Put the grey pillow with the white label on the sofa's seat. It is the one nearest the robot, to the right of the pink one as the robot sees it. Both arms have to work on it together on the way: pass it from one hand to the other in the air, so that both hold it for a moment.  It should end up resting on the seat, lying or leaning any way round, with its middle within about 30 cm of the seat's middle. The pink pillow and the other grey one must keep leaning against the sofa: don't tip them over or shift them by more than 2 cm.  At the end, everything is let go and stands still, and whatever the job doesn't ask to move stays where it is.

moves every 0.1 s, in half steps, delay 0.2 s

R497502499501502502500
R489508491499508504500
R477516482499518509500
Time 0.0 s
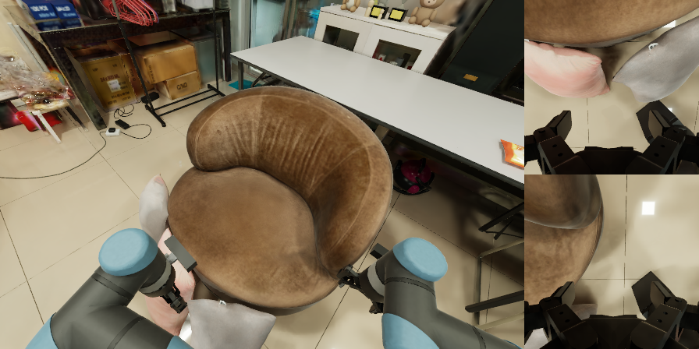C547 R579667286501600500574499433085 L451668287500600502574502433085

R463526472499528515500
R452534464498536520500
R441540457498544524500
R431544454495552529500
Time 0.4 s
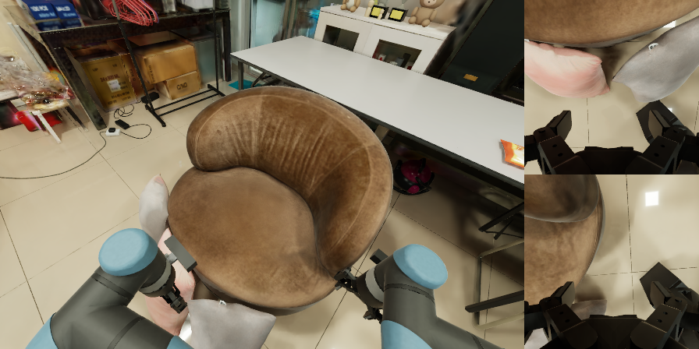C547 R573670282493600500563505423085 L451668287500600502574502433085

R423548454492558532500
R417550454489562535500
R412552454485566537500
R411550456484570539500
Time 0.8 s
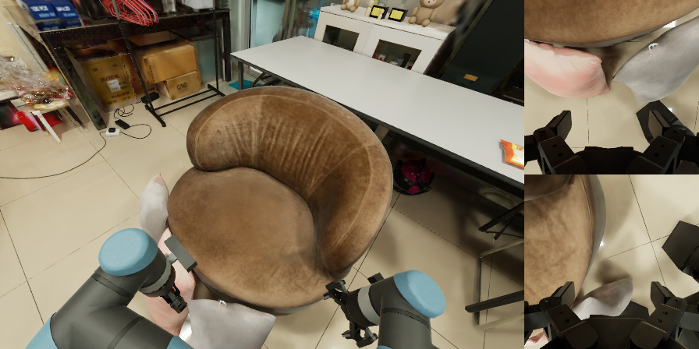C547 R560678274475597502531510406085 L451668287500600502574502433085

R409550463480572541500
R411548469477572544500
R414546476475570544500
R420542481472568543500
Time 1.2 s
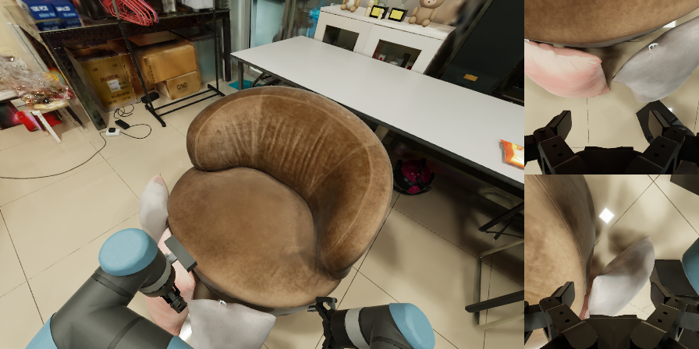C547 R544687267453588508485501401085 L451668287500600502574502433085

R426540487471566544500
R434538493470562542500
R441534499472556541500
R448530503473550539500
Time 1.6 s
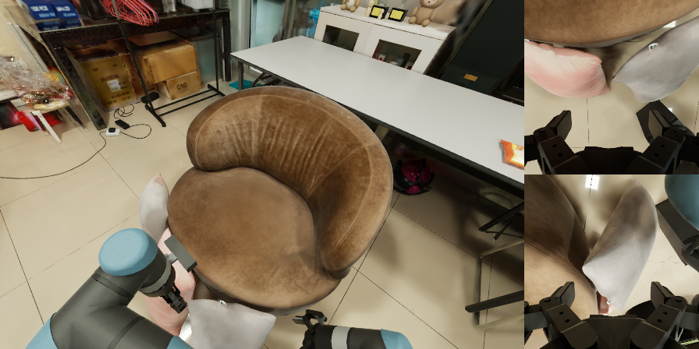C547 R530693265436575518449476417085 L451668287500600502574502433085

R457528504474544536500
R468524505477538531500
R475520506481530525500
R483516506486522520500
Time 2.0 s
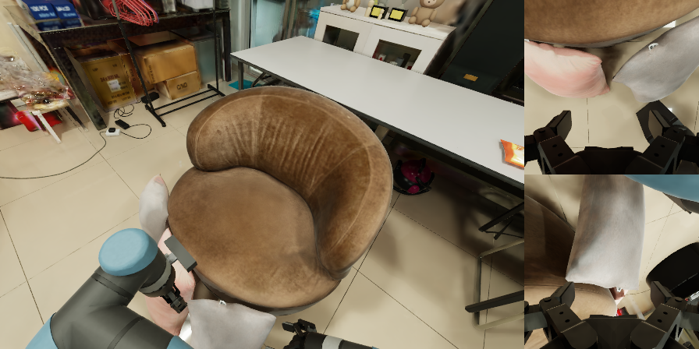C547 R522698265427563527437452439085 L451668287500600502574502433085

R489512504492514513500
R496506499496506506500
R497504499
R497504499
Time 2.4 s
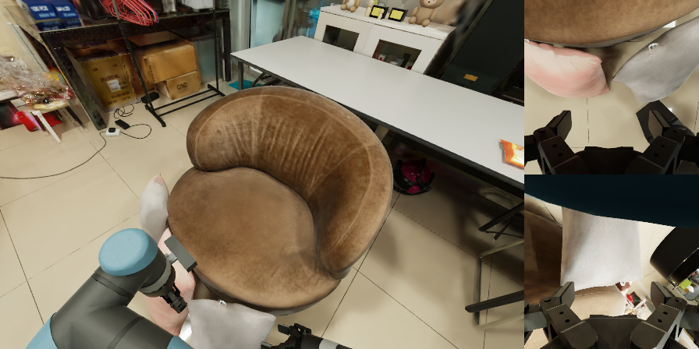C547 R520699266424558531435443449085 L451668287500600502574502433085

R497504499
R497504499
hold
hold
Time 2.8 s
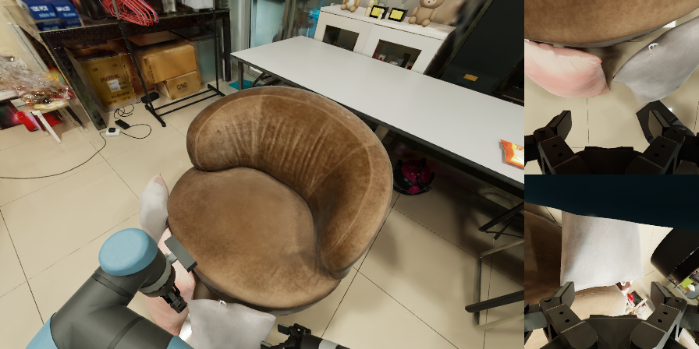C547 R520700266424558531436443450085 L451668287500600502574502433085

hold
hold
R505504503 L493496498501502491500
R508508506497498499500 L489494498503506484500
R511510507 L482490496505508477500
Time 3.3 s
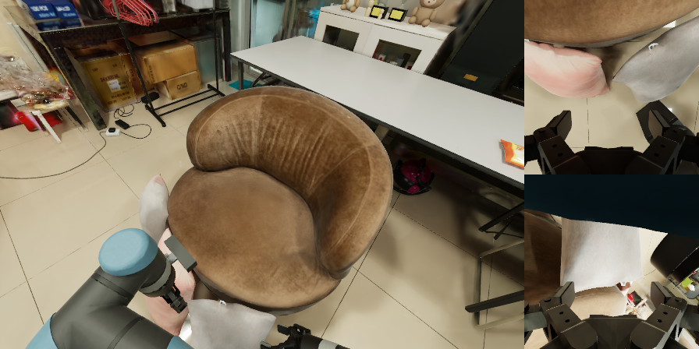C547 R520700266424558531436442450085 L450667287501600502574501433085

R508508506497496497500 L484492495504506480500
R511510507497496497500 L484492495504506480500
R511510507495496497500 L484494495506506479500
R511512509495498497500 L481494494505506477500
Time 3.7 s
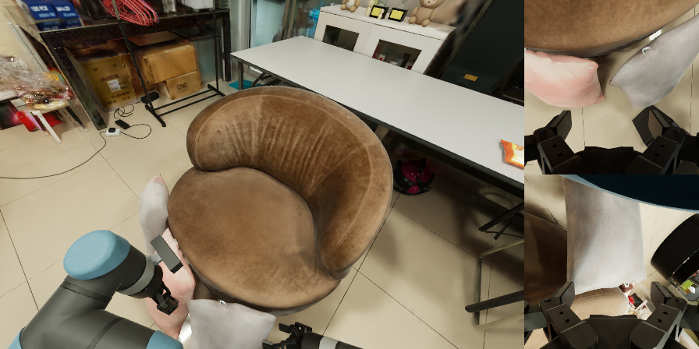C547 R522702268425559528436442449085 L448665287514599505571493430085

R508510506 L483496493504506480500
R507510508497496497500 L484494495504506480500
R506510506 L484492497506506479500
R507514508497496497500 L482492496505506477500
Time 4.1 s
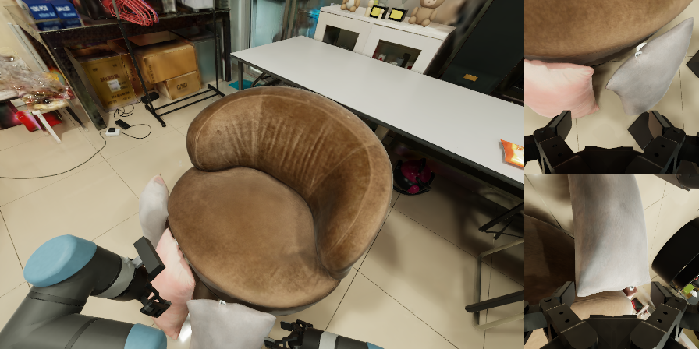C547 R523704269425561526436442450085 L445664286527596507567486427085

R506512506497498497500 L484494497504506480500
R504512507497496497500 L484492497504506480500
R500512506497496497500 L484490497504506480500
R501514508497496497500 L482490496505508477500
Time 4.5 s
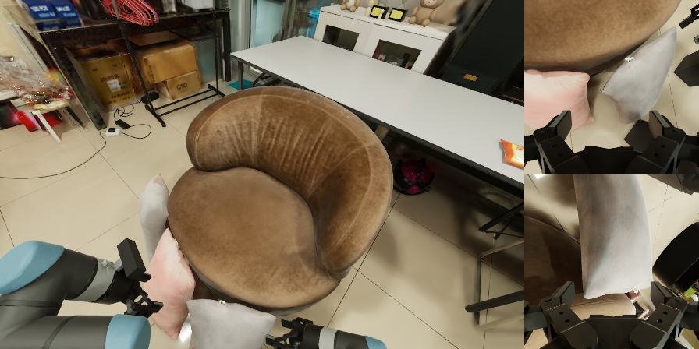C547 R524706270425562523436442450085 L442663285540591509562480424085

R500514506 L484492497504506480500
R497514505497498497500 L484490497506506479500
R495514504497496497500 L484490497504506480500
R492516503494496496500 L480488496505508477500
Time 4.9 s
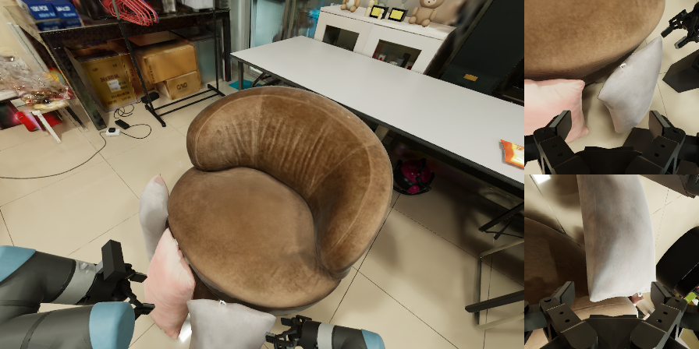C547 R524708272426564521436442449085 L439661284552585509555474421085

R492514503495496497500 L482490498504506480500
R491512503 L482490498506506479500
R491512503 L484490497506506479500
R490512501499498498500 L482488496505506477500
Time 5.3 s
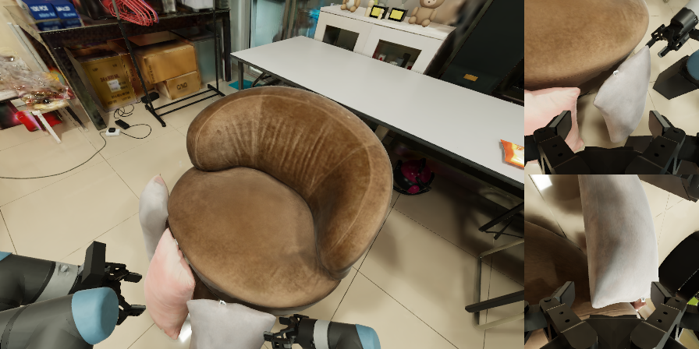C547 R523710273427566517436442449085 L436659283564577509548470418085

R490510501 L484490497504506480500
R488510502 L482490498504506480500
R488510502 L482490498506506479500
R488512502 L480488498505506477500
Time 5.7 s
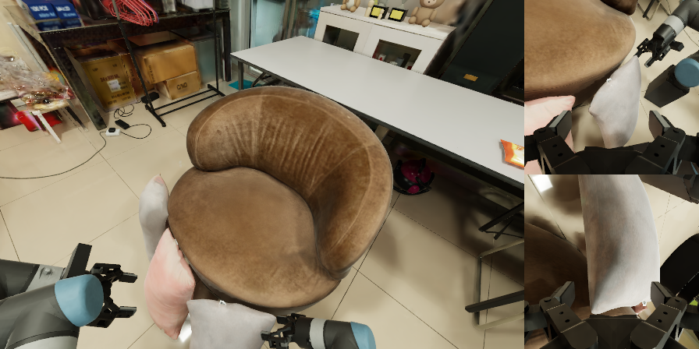C547 R521712273427566517436442449085 L433657283574567508540466415085

R490510501 L482490498506506479500
R488510502 L482490498504506480500
R488510502 L482490496506506479500
R486512503 L480488498506506479500
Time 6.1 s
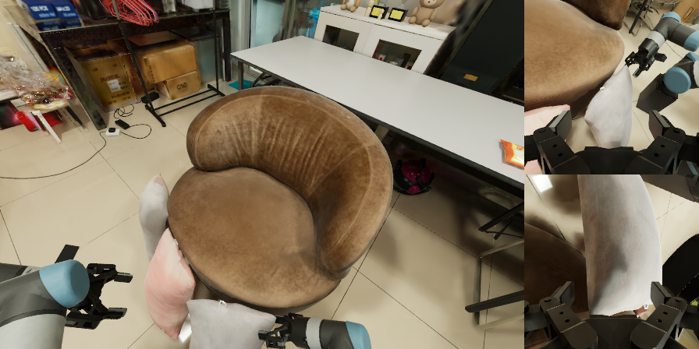C547 R519714273427566517436443449085 L430655282582556507532464412085

R488510502 L482490498506506481500
R488510502 L482490498504506480500
R490510501 L482490498504506480500
R490510501 L482490498506506479500
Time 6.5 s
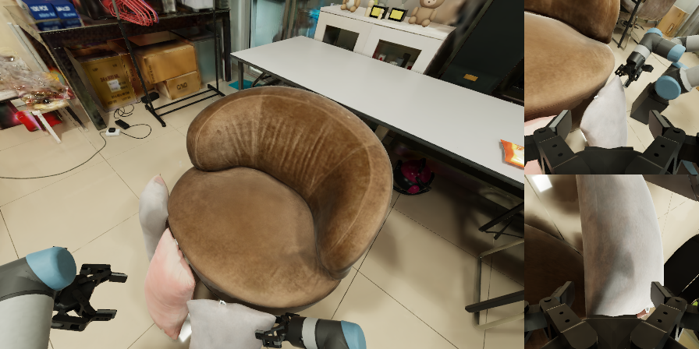C547 R517716274427566517436443449085 L427653281589545505524463410085

R490508501 L484490497504506482500
R492506503 L487494498504504486500
R492506503 L487494500502504489500
R492506503 L489496499502502489500
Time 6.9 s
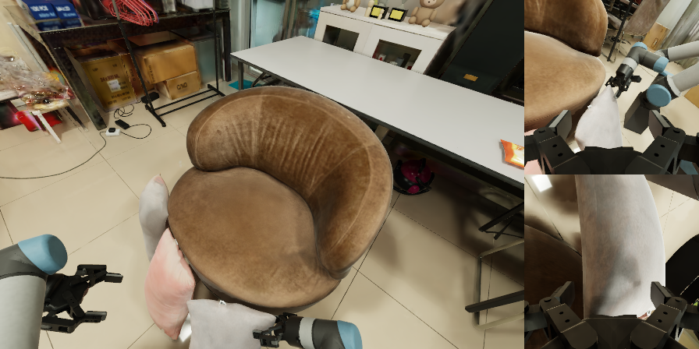C547 R515718274427566517436442449085 L424651280594534502516463408085

R492506501 L487494500502504487500
R494506500 L489494499502502489500
R494504500 L489494499502504489500
R494504500 L490496497503502490500
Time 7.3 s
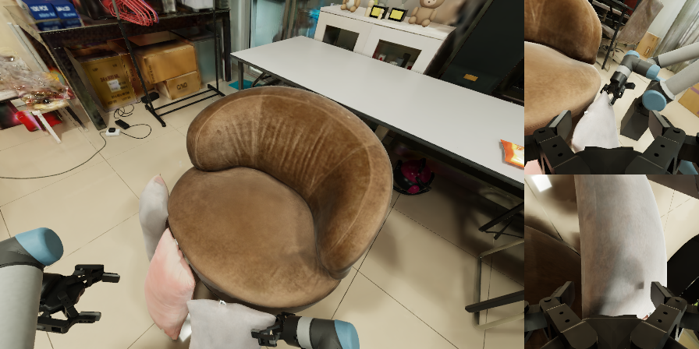C547 R514719275427566517436442449085 L422650280596527501511463408085

R494504500 L491498499503502490500
R496504501 L491498499502502493500
L494498500
R496502501 L496500501
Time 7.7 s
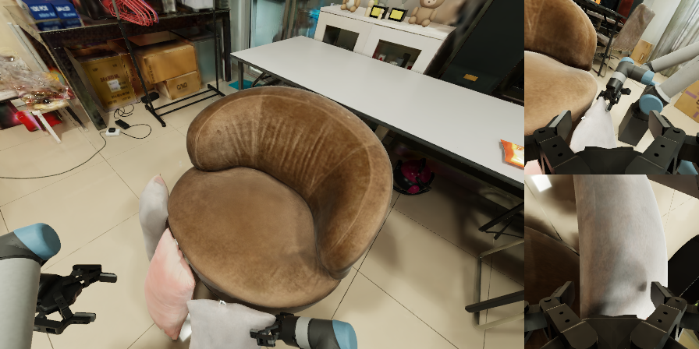C547 R513720275427566517436442449085 L421650280598522500508465407085

R496502501
R494502500
R496502501
R496504499
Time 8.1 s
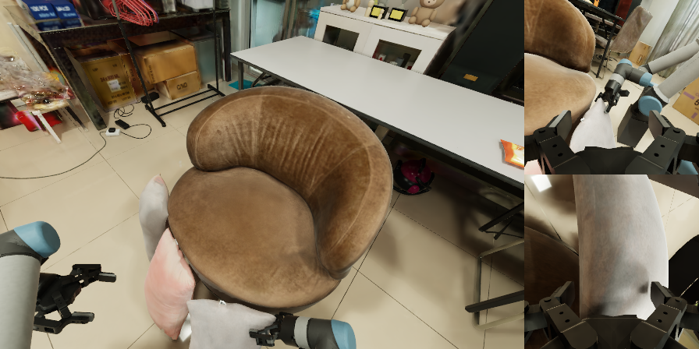C547 R513720275427566517436442449085 L421649280598521499507464407085

R496504501
R494504500
R494502502
R496502501
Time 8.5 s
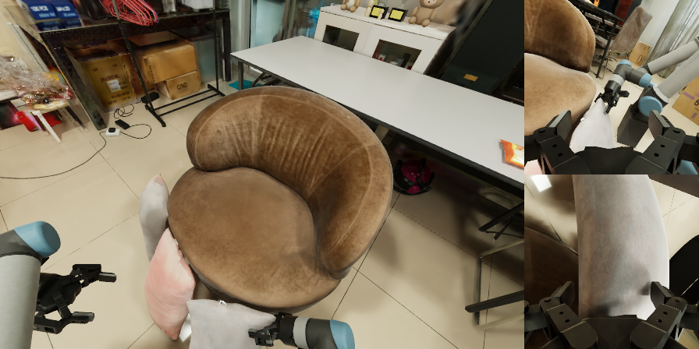C547 R512721275427566517436442449085 L421650280598521499507464407085

R496502501
R496504501
R496502501
R498500501500500500460
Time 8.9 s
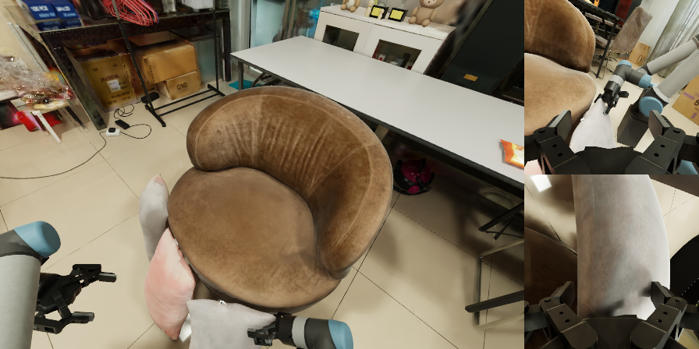C547 R511721275427566517436442449085 L421650280598521499507464407085

R498498501500500500460
R500500500500500500460
R500500500500500500460
R501500502500500500460
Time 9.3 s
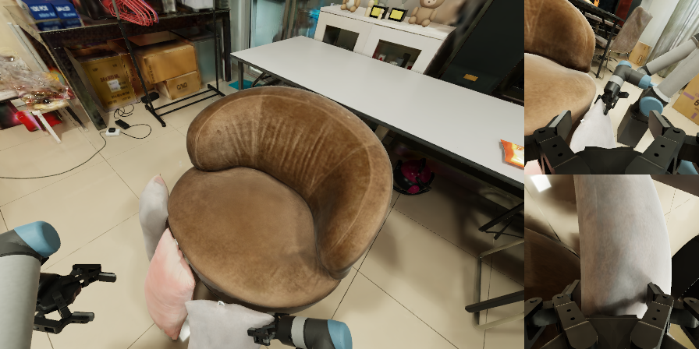C547 R511722275427566517436442449061 L421650280598521499507464407085

R501500502500500500460
R501500502500500500460
hold
hold
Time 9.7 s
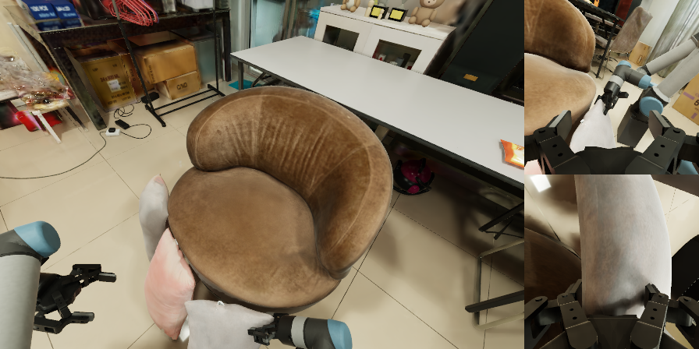C547 R511722275427566516436442449061 L421650280598521499507464407085

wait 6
R498490494502498493490
R494480487504496488490
R492472482507494483490
R492472482507496483490
R493472485507496483490
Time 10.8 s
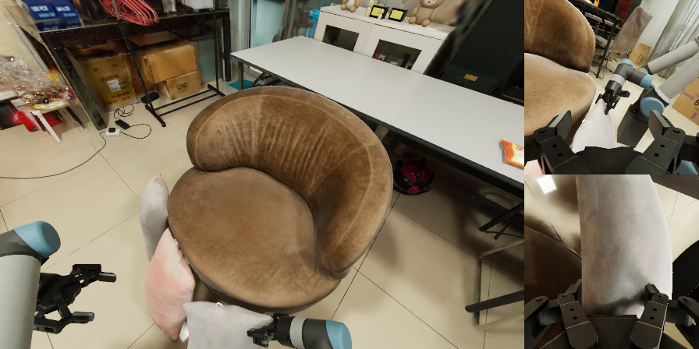C547 R510719273431570516434447447060 L421650280598521499507464407085

R494472487505496484490
R494470487505494484490
R494470487506494481490
R494472487507494483490
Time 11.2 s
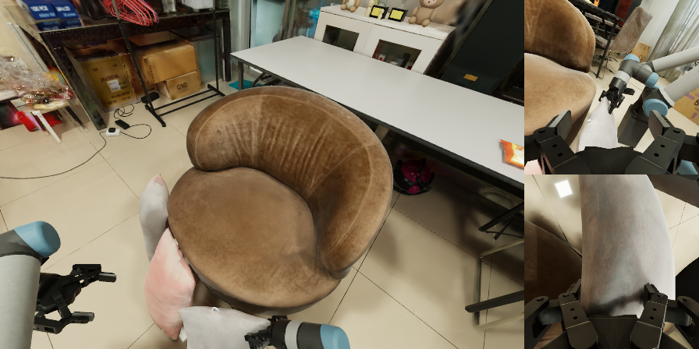C547 R509714271438576517430456443059 L421650280598521499507464407085

R494474489507494483490
R496474489507496483490
R496474489506496481490
R496476489507496483490
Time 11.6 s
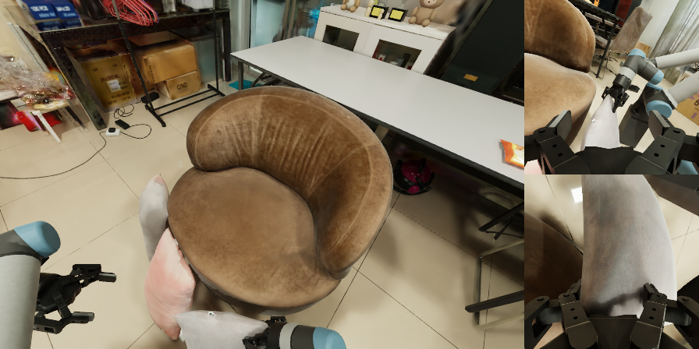C547 R508709269445581518429465439059 L421650280598521499507464407085

R496476489505494484490
R496478489505494484490
R496478489506494481490
R496478489507496483490
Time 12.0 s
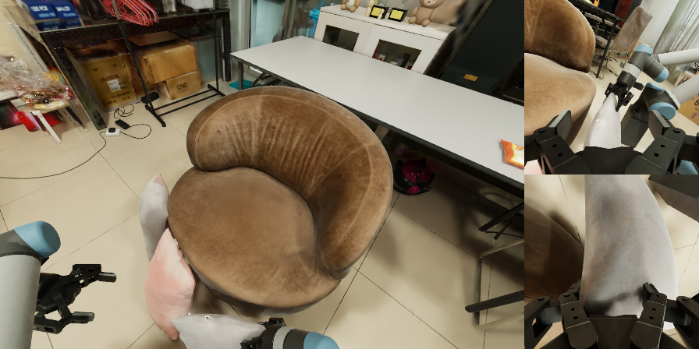C547 R507704267454587520427476436058 L421650280598521499507464407085

R497478491507496483490
R497480491505496484490
R497480491507494483490
R496480489507494483490
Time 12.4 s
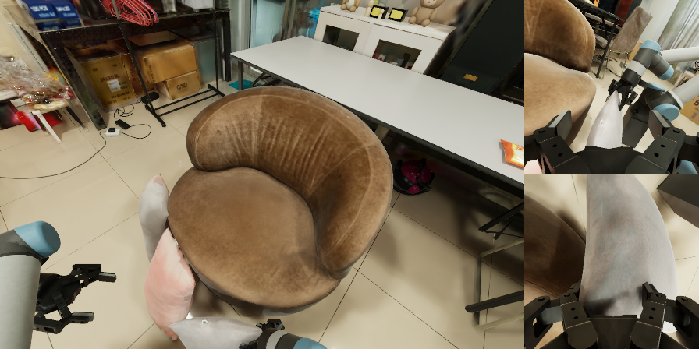C547 R506700265463590522427487433057 L421650280598521499507464407085

R496480489507494483490
R496482489505496484490
R497482491505496484490
R496470495502498489490
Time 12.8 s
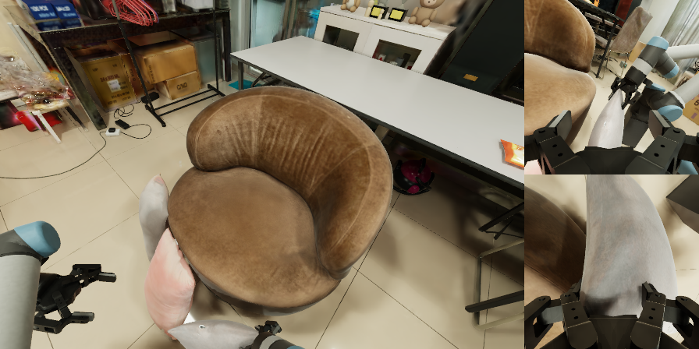C547 R505697263472593525429497430057 L421650280598521499507464407085

R495458497
R492442501
R490434501
R484420503500502500490
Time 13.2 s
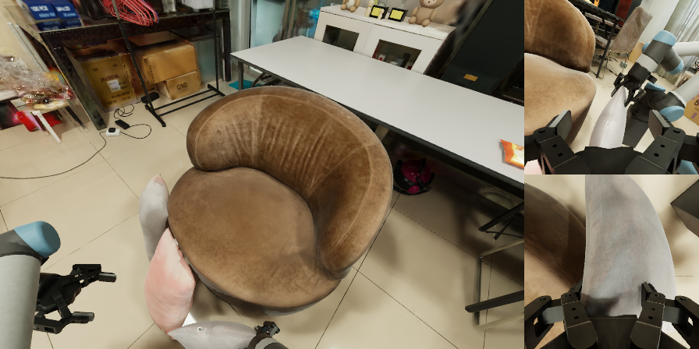C547 R505690263477594526430502429056 L421650280598521499507464407085

R482410504502504499490
R474396505502506499490
R470390506
R465386508501506502490
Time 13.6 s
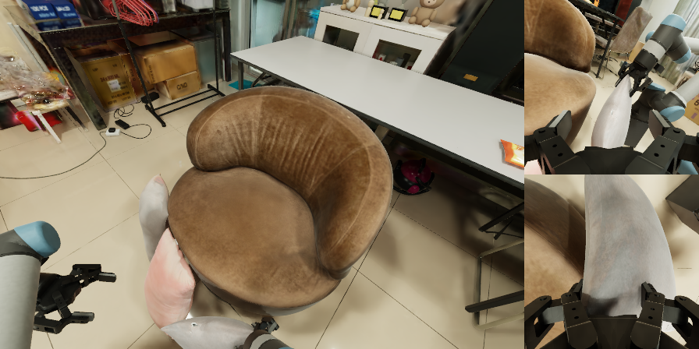C547 R501675264477594527428502431055 L421650280598521499507464407085

R463384508
R458386508500506500490
R456386508500506500490
R458396508500506500490
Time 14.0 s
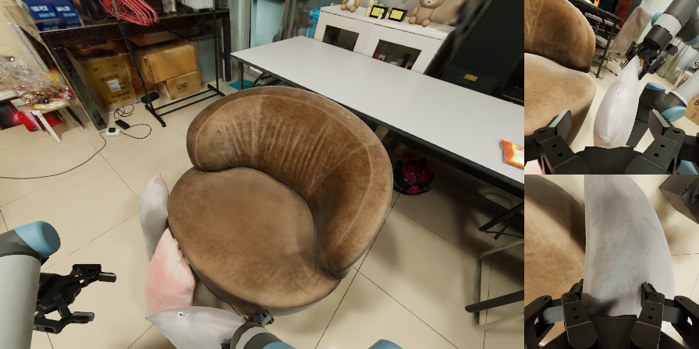C547 R495654265478593528426502433055 L421650280598521499507464407085

R461400509500506500490
R463414508
R465422508500506500490
R472440505
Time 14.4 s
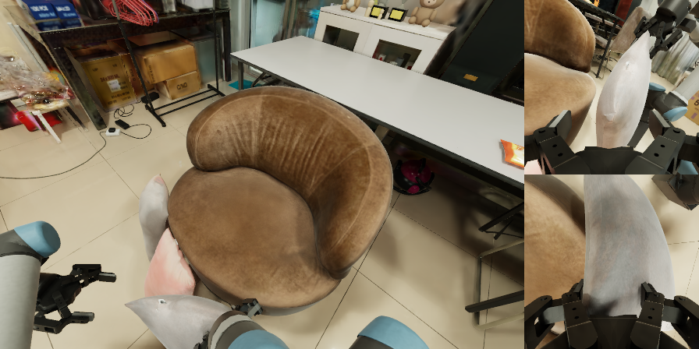C547 R487635267479594528424502436055 L421650280598521499507464407085

R478450503
R487474500
R494488500
hold
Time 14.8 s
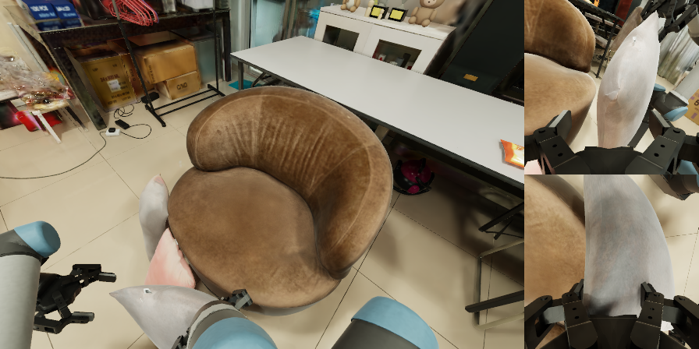C547 R483626268479594529423502437054 L421650280598521499507464407085

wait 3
L510494499501500502500
L521490499502498506500
L531486498501498508500
L534486499501498508500
L533486497501500508500
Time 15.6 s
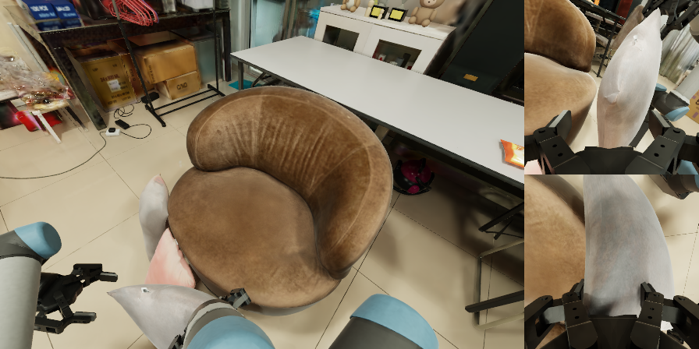C547 R483626268479594529423502437054 L423648280597524500509465407085

L534486499503500509500
L533486497501500510500
L529488499501498508500
L527496497
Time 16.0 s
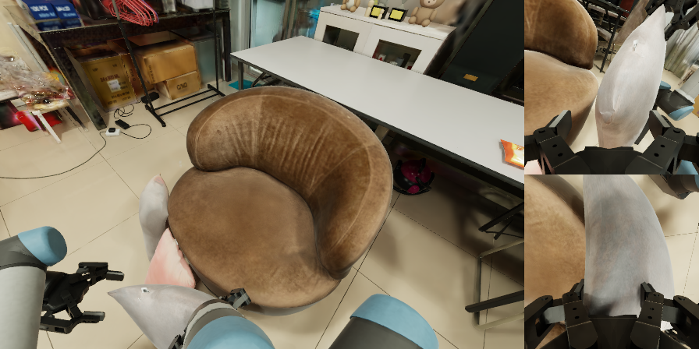C547 R483626268479594529423502437054 L429646280596529501511467406085

L527504499
L529508499
L527506499
L525506498
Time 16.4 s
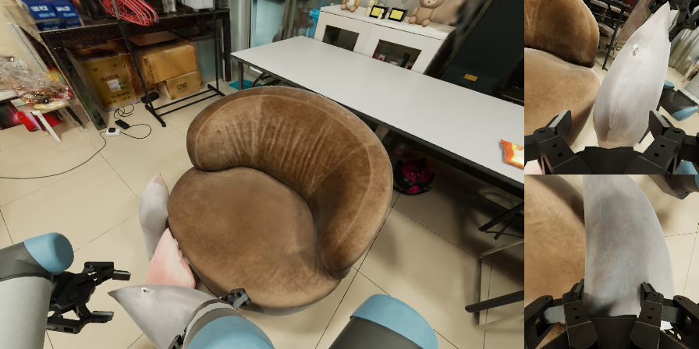C547 R483626268479594529423502437054 L432646280595531502513467407085

L522506497
L520506497
L518504498
L516502499
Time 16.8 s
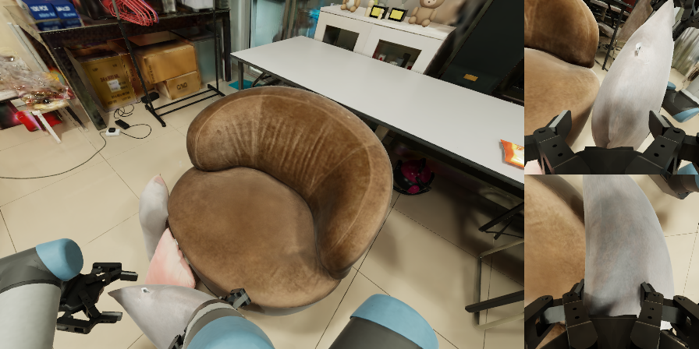C547 R483626268479594529423502437053 L436647280595531502513467407085

L516502497
L514502497
L514504497
L510502499
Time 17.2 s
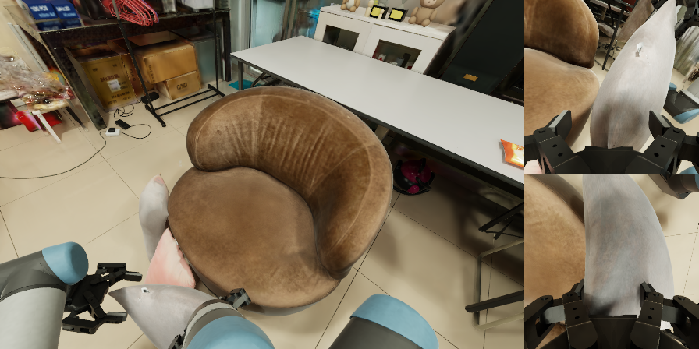C547 R483626268479594529423502437053 L438648280595531502513466407085

L510502499
L510500499
L512502498
L510502499
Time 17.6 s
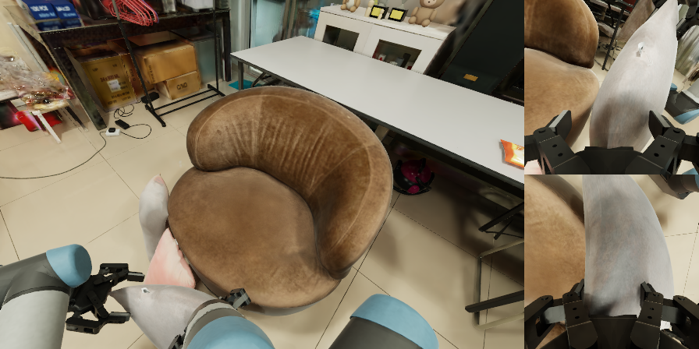C547 R483626268479594529423502437053 L440648280595531502513466407085

L509502497
L509500497
L509500497
L510502499
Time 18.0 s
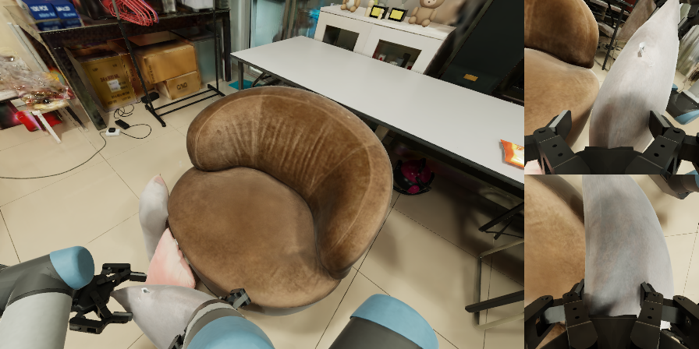C547 R483626268479594529423502437053 L441648280595531502513466407085

L508502499
L510502499
L509500497
L508500497
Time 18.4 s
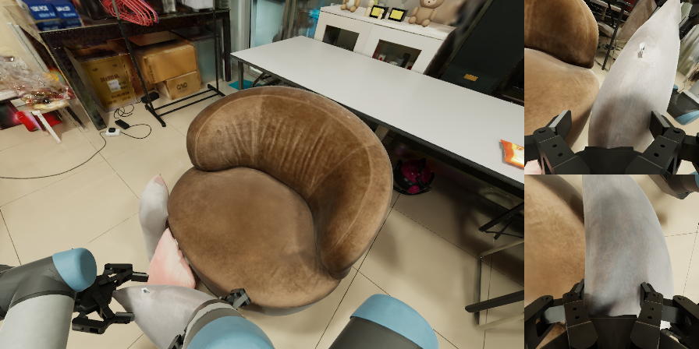C547 R483626268479594529423502437053 L442649280595531502513467407085

L503500497502502499460
L499500498500502500460
L499498498500500500460
L500498500500500500460
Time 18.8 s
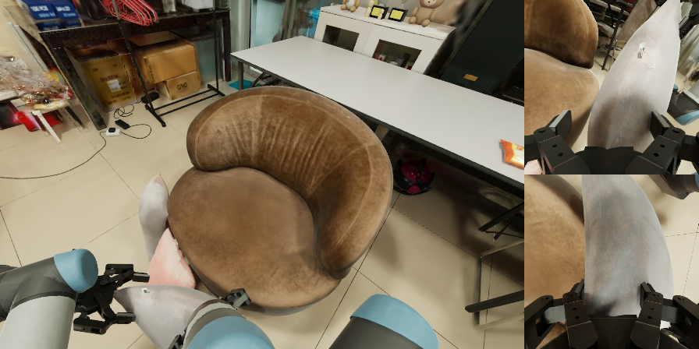C547 R483626268479594529422502437053 L442649280595531501512467406071

R499500498500500500460 L502498499502500499460
R499502498498500501460 L502498499500500500460
R500502500498500501460 L502498499500500500460
L502498499500500500460
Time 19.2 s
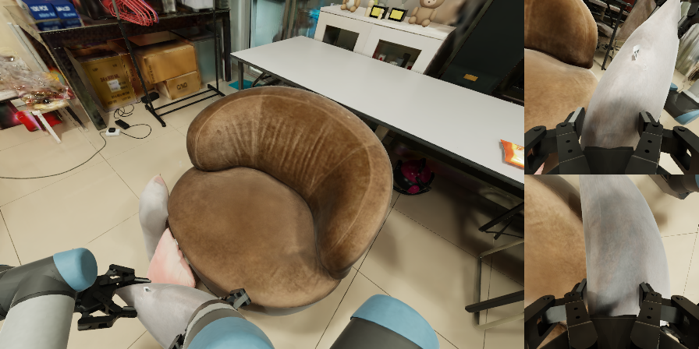C547 R483626268479594529422502437051 L442649280595531501512467406056

hold
hold
hold
R495500504501498504490 L494490500501498504490
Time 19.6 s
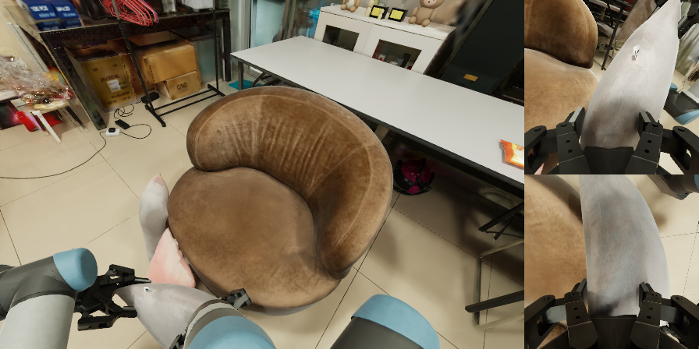C547 R483626268479594528422502437051 L442649280595531501512467407056

R492500507501496510490 L486480503503496509490
R490500508502496512490 L482474502504496513490
R492500507500496513490 L484472501505496515490
R492500509502494512490 L484472501505494515490
R493502511501494515490 L484470501505494515490
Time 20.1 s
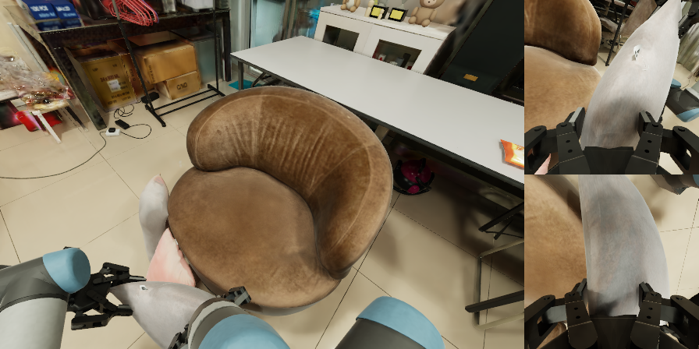C547 R482625269473592529424498435050 L439646280593537504516469406056

R491502510500494513490 L482470502505494515490
R491502510500494513490 L482468502505494515490
R494504506501496508490 L489478499503496509490
R496504506501496510490 L492476501503496509490
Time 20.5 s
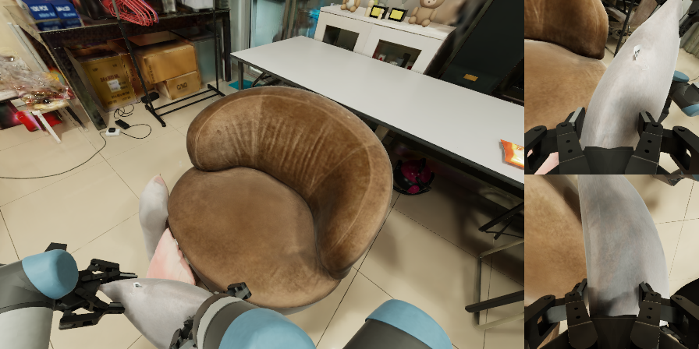C547 R480625271465589529427493432050 L435641281589546508523473406055

R494504508499496511490 L490474501504496511490
R493504511500494513490 L486466503505494515490
R491504511500494513490 L485466501505494515490
R492504509500494513490 L487468500505494515490
